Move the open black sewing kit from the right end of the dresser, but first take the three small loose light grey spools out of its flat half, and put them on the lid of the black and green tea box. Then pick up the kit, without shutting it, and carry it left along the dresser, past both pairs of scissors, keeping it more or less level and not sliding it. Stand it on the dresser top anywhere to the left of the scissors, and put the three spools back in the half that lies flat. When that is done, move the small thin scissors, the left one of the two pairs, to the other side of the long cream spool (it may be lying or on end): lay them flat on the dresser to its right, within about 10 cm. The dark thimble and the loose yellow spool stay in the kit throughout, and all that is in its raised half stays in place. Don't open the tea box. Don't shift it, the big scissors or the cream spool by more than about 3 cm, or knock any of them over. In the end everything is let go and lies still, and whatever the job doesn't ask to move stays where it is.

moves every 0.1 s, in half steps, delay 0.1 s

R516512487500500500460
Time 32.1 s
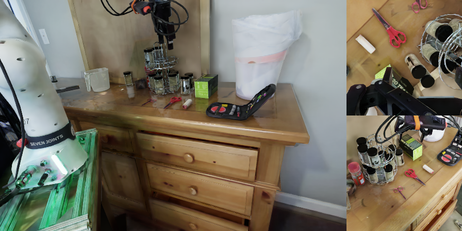C526 R492528457500597523458479588087e401434372

R531524471500500500460
R565546439496488499460
R596566410493476495460
R622584389487460495460
R633594382482448492465
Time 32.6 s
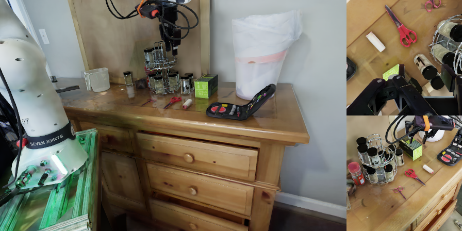C526 R501535447498598520450482585045e407434373

R639596383480436492475
R640594391478430490485
R643590392478430490494
R645590392478432490500
R639582395482444494500
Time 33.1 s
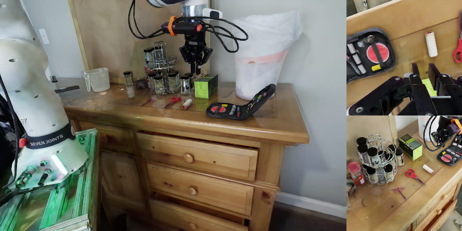C526 R524553424498600506420495560020e424438378

R634576400487454495500
R612560419491470496500
R593546437493482497500
R567530461495488497500
R550518475497492496500
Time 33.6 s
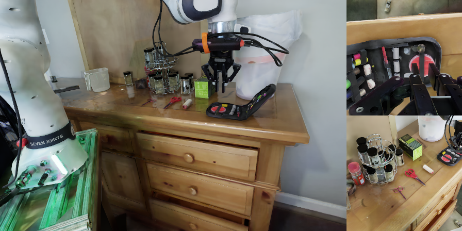C526 R541565408498600501411498545019e438443380

R538512486497494496500
R528508488499496496500
R522504489
R518502490
R517500492
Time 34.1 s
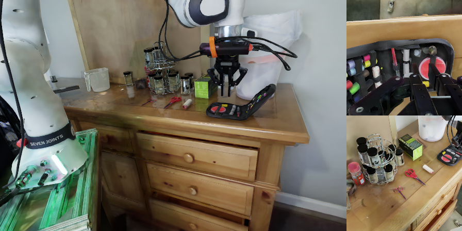C526 R544567407498600500410498544019e442445381

R517498494
R513498495
R509500496
R505502497
hold
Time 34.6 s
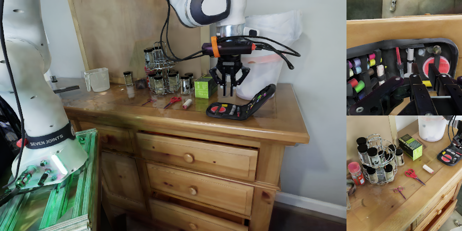C526 R546567407500600500410500543019e443446381

hold
hold
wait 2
R500504500500500500505
R504510499500500500505
R506514499
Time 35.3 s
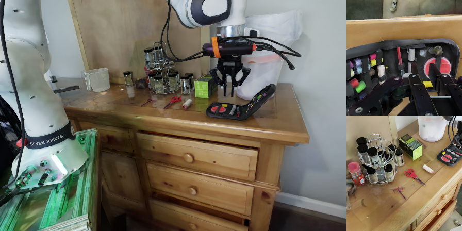C526 R546567406500600500410500543024e443446381

R508518498
R510520498
R510520498
R510520500
R510520500
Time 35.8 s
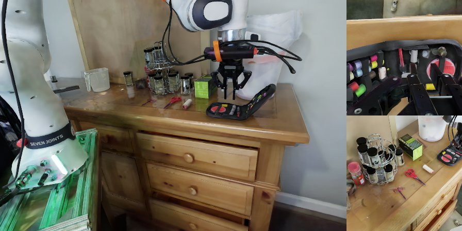C526 R547570406500600500410500543024e445447381

R510520500500502500500
R508514500
R506514499
R504516499
R502518500
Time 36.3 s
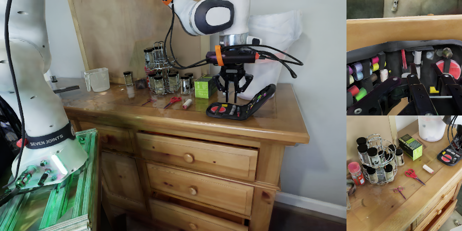C526 R548573406500600500410500543024e447449382

R500520502
R500522502
R500522502
R500522502
R498522502
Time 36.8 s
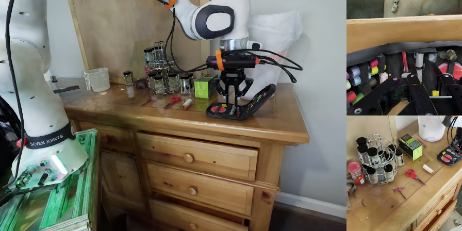C526 R549577406500600499410500543024e449450382

R498516502
R498516500
R498516500
R498518502
R498522502
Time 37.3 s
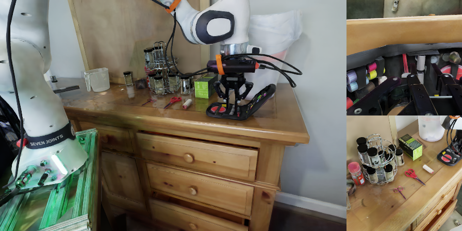C526 R549580406500600499410500543024e451451383

R496522503
R496522503
R496522503
R496516503
R496512503
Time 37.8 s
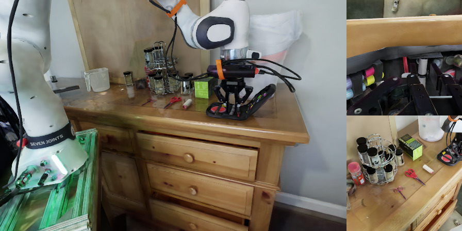C526 R549584406500600499410500543024e452453383

R496508503
R496508503
R496508503
R496508503
R496510503
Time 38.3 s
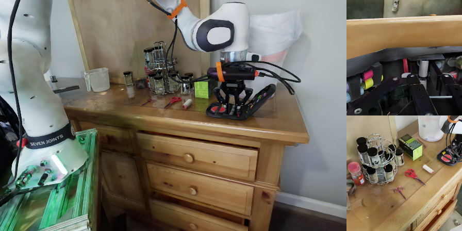C526 R549585406500600499410501543024e453453384

R496510503
R496510503
R496510503
R496510503
R496510503
R496510503
R496510503
R496510503
R496510503
R496510503
R496510503
R496510503
R496510503502502502494
R496510503502502502494
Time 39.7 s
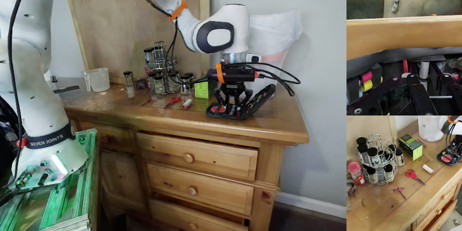C526 R549586406500600499410501543022e453454384

R496510503
R496506503
R496506503
R496506503
R496506503
R496506503
R496506503
R496506503
R496506503
R496506503
R496506503
R496506503
R496506503
R496506503
R496506503
R496506503
R496506503
R496506503
R496500503
R496496503
R496496503
R496496503
R496496503502502500482
R496496503502502500482
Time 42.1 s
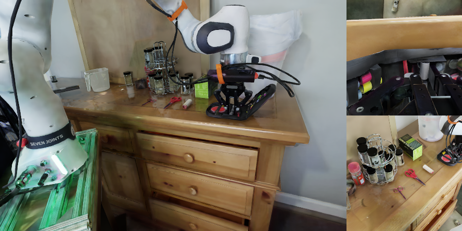C526 R549587406500600499410500543014e454454384

R496496503502502500486
R496496503502502502490
R496496503502502502490
R496496503500502502490
R496496503
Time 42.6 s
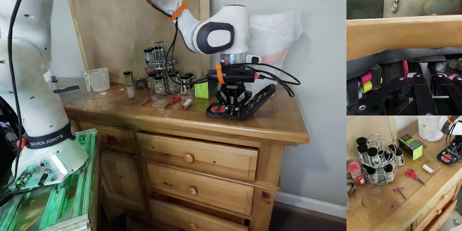C526 R549587406500600499410500543011e453454384

R496496503
R496496503
R496496503
R496496503
R496496503
R487474505
R475454509
R463426528
R452404543
R427404573
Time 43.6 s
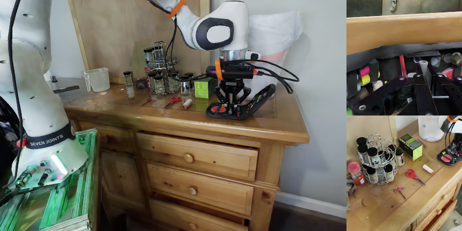C526 R548581409499600500410499544011e450451384

R403414594
R383430613498500498490
R374442621498502498490
R383444625
R400442625494504499490
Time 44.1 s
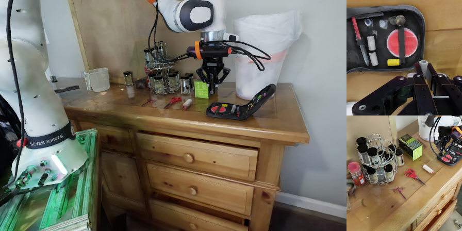C526 R531569434499600502411498545011e439445386

R441442629493502497490
R477442634493502497490
R529454637493502497490
R568468639493500497490
R592496626493500497490
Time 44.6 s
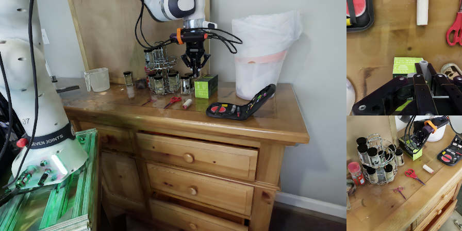C526 R523557461499600503412498547011e437446392

R602520614492500500490
R590536587492500500490
R577538566492500500490
R558534543491498498490
R543526528493498497490
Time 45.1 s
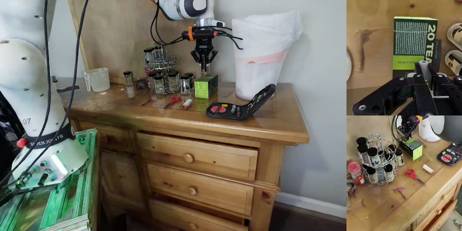C526 R536561477498600503412497547011e448456402

R530518516493498495490
R520512508493498495490
R513506503493498495490
R510504500491498496490
R510502498491498498490
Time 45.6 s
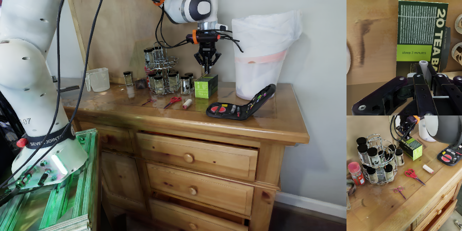C526 R538563480498600503412497547011e451460405

R509502496493498497490
R509502496493498495490
R509504496493498495490
R507504496493498497490
R506502499
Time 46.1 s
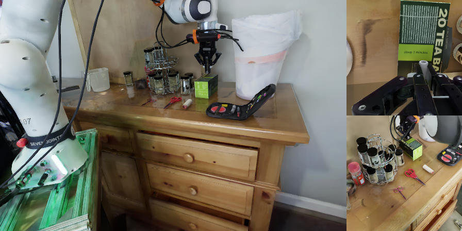C526 R539563479499600501412499547011e451461405

R504502499
R504500497
R504500497
hold
hold
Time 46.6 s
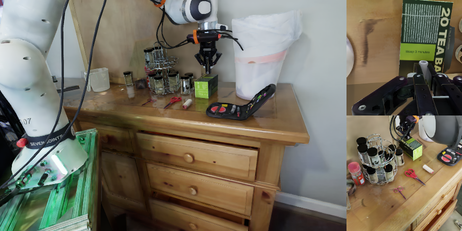C526 R540564479500600499411500546011e452462406

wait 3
R498510498
R498522498
R498524498
R498524500
R500516502
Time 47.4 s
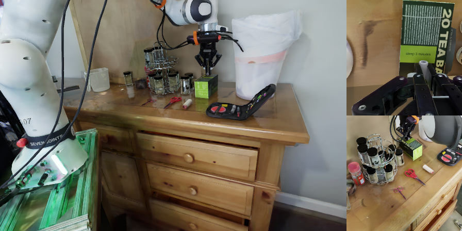C526 R539566479499600498411499546011e452463406

R502510502
R503504504
R505502503
R503502504
R503502504
R503502504504500497515
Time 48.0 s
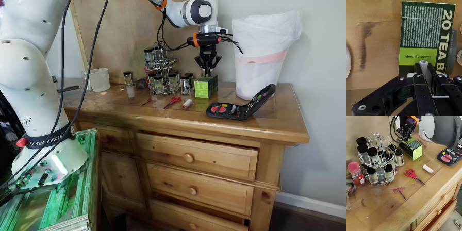C526 R539567479499600498411499546011e452463406

R502502502504500497515
R500504500502500498515
R497504496500500500506
R495500497
R497498496
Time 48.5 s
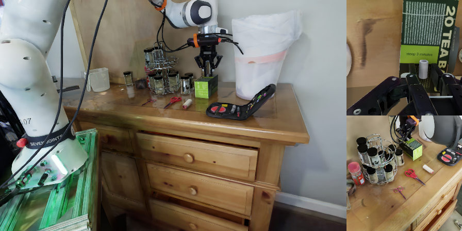C526 R540567480500600499411500546027e452462406

R497498496
R497498496
R497498496
R497498496
R497498496
R495478495
R492460493
R471448467
R446440438
R422454392498498502500
R406470356500494502500
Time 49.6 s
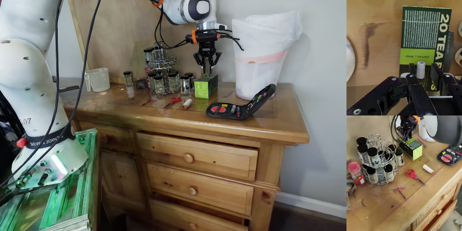C526 R536562474500600499412501547027e448457402

R417496329502492502500
R426518315504490501500
R455536315504490501500
R477548323506492501500
R513552338506494501500
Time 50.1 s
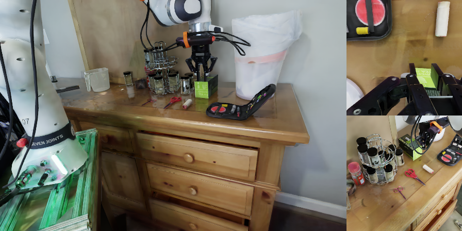C526 R527566441500600496410501543027e438445389

R542554350508496500500
R580546373508498500500
R608538393508498498500
R619530432506496499500
R624528466506496501500
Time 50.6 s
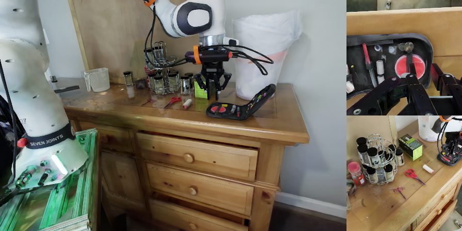C526 R537574412500600497410502543027e441445383

R602532499506496501500
R579540516507496503500
R552540522505498503500
R537534523505498503500
R531524520507498503500
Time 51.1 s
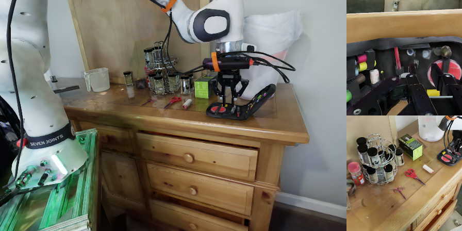C526 R547580410500600497410501543027e449450384

R527516521506498501500
R526510519506498501500
R526506519506498501500
R526504519506498499500
R525504519506498499500
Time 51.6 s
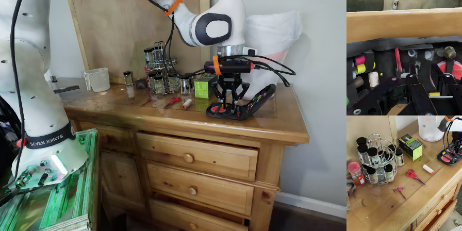C526 R547581410500600497410501543027e451452384

R524504517506498501500
R522504518506498501500
R520506516506498501500
R515506511
R508504507
hold
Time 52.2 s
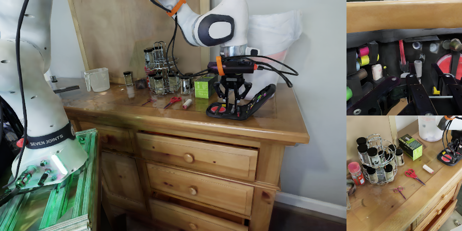C526 R551582412500600500409500542027e453453385

hold
R496496499
R494496499
R494496499
R494496499
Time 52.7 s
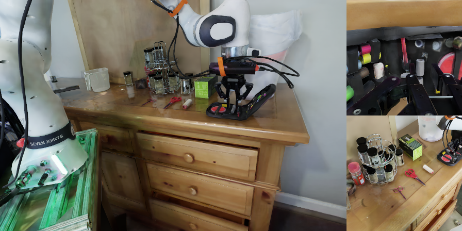C526 R551583412500600500409500542027e454454385

R493496497
R493496497
R493496497
R493496497
R495496497
R496496499
R496496499
R498496498
R498498498
hold
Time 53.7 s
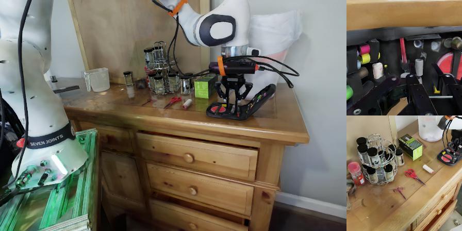C526 R551582412500600500409500542027e453454385

hold
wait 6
R502504500
R504510499
R504514499
R504516499
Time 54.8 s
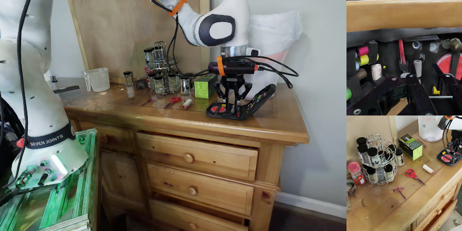C526 R550582412499600500409499542027e453454384

R506518501
R509520502
R511518502
R513518503
R513520503499500496495
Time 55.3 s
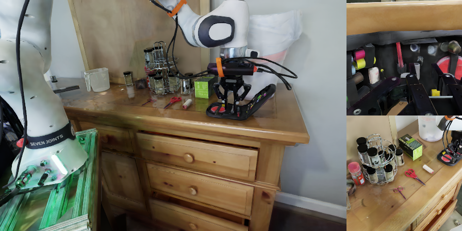C526 R549583412498600500409499542027e453454384

R513522503499500496495
R515524503499500496492
R515526505
R517524505
R517522505
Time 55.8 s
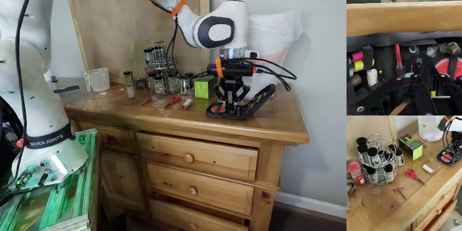C526 R548584411498600500409498542017e453454384

R517522505
R517522505
R517522505
R513522503
R511522504
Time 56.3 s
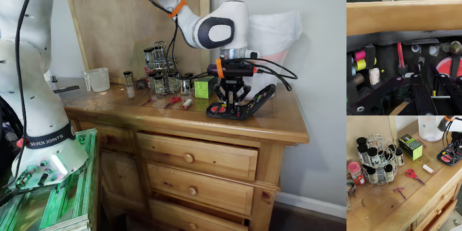C526 R549584411499600500409499542017e453454384

R509522504
R509522504
R509520504
R509520504500500498484
R509520504500500498484
R507520505500500500488
R500520508
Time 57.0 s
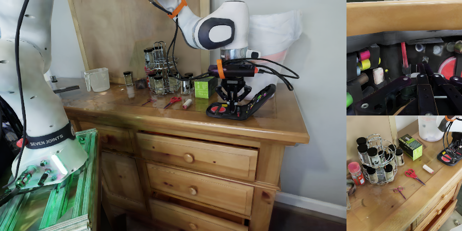C526 R551584411501600500410501543001e453454384

R498520509
R498520509
R498520509
R498520509
R498520509
R498520509
R498520509
R495500505
R490480502
R490480502
R490480502
R490480502
R490482502
R490482500498498502524
R492484500498498502524
R495488497498500502520
